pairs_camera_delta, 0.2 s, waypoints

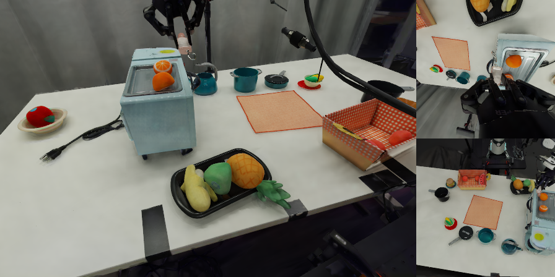R -62 -239 500, 11 52 85, -96 28 -4, 29. Camera 437, -3 -78 -63

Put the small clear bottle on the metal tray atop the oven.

position x=-97 y=+9 z=+31 rotation rx=-0.1 ry=+0.1 rz=+0.5 grip=-29
